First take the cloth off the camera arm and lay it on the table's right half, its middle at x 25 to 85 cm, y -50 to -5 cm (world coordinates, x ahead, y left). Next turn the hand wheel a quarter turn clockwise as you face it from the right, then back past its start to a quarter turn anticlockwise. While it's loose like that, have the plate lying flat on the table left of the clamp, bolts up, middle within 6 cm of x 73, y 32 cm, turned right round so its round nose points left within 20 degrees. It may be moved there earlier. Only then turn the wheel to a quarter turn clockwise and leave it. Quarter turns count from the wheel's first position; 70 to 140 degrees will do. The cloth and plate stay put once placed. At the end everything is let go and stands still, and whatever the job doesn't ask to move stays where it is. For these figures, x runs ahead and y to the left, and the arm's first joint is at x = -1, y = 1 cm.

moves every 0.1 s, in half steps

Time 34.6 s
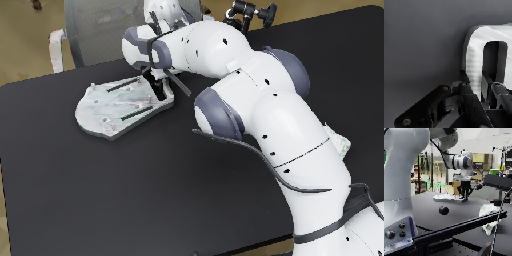C555 R482811496500600498407499463022e527696399

R518518536504534499490
R521516537504534499490
R520516535504532499490
R515516532504526499490
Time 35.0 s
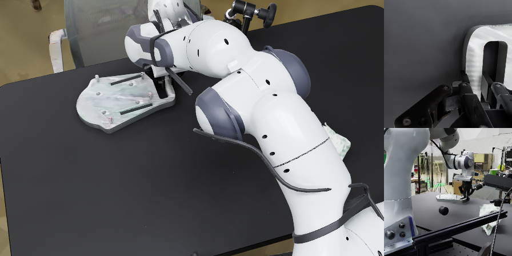C555 R484811498500600498404499473022e528697399

R509516528503518498490
R505518526503514498490
R504518525503512498490
R504518525504512499490
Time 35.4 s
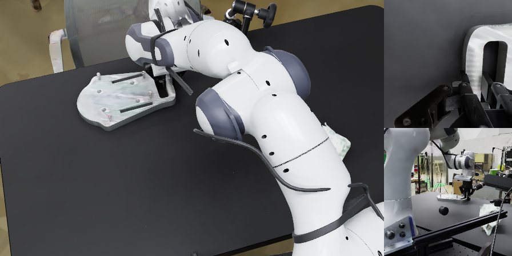C555 R484811499500600498403499477022e528698400

R504516525504510499490
R504512522504506499490
R504508515504504499490
R505504509
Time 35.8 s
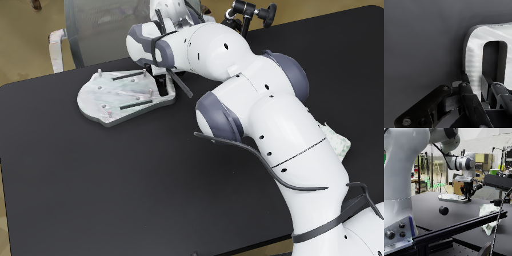C555 R484813501500600499402499480022e528701400

R502502503
hold
hold
hold
R503500500502498499520
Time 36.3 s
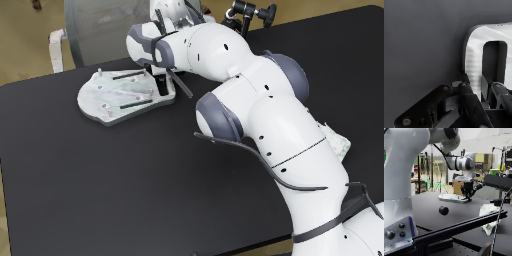C555 R484813501500600499402500481022e528701400

R502500499502498499520
R502500499502498499520
R503506490499498498512
R502512483
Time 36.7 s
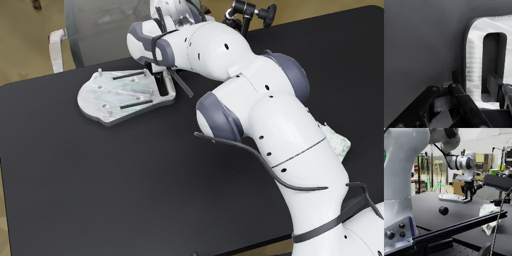C555 R485811504499600501402500482042e528701400

R502514483
R502512483
R502510486
R501506492
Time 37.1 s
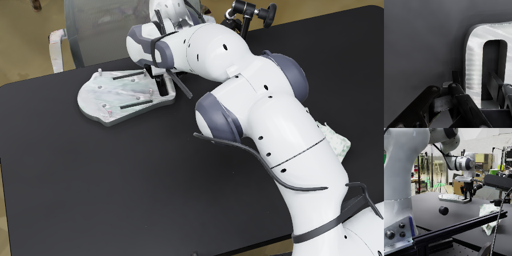C555 R485813502500600500402500481042e528701400

hold
hold
R498496501
R500468500
R500440500
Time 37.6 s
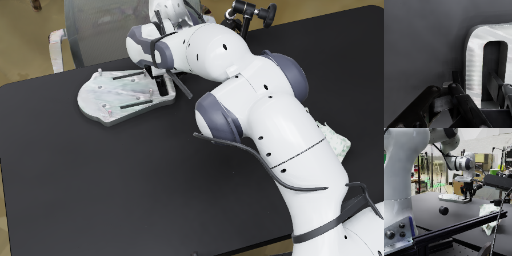C555 R485812502501600501402501481042e528700400

R503414498500500503500
R508402491497502505500
R521400481493508511500
R532404473492512516500
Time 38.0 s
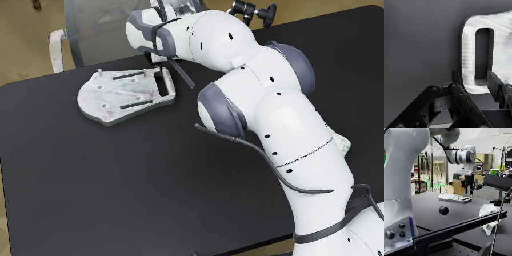C555 R485799504498600503402498482042e530691398

R537408466490514523540
R537410463491516527540
R534410466492516529540
R533410467493516531534
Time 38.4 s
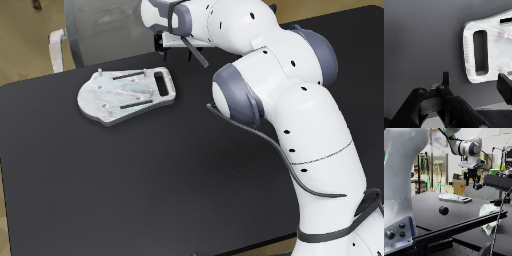C555 R491785501488599501401488492069e536678395

R530410467495516532524
R529410469496514531514
R531410471496514531505
R531410471496516531500
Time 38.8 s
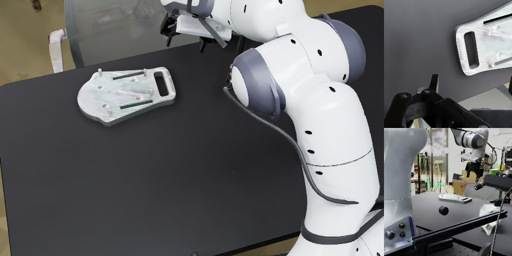C555 R496772498475597500403475501089e544667391

R535412473497516532500
R540414476499518534500
R548418477498520537500
R556422481498520537500
